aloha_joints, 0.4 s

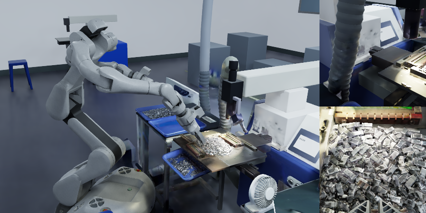R joints 23 -42 -89 -81 70 -41 11, 665 -75 41, 39 43 -81, 74 -67 0, 7. L joints 127 -5 -8 -164 -5 16 -6, 348 261 191, 94 0 -33, 0 -100 -1, 119. Camera 955 -1619 811, -31 89 -34, 94 33 0
[2.222, -0.079, -0.146, -2.867, -0.081, 0.286, -0.107, 0.99, 0.401, -0.738, -1.548, -1.412, 1.215, -0.723, 0.199, 0.06]

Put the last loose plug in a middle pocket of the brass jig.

[2.222, -0.079, -0.146, -2.867, -0.081, 0.286, -0.107, 0.99, 0.393, -0.714, -1.553, -1.380, 1.206, -0.708, 0.204, 0.05]
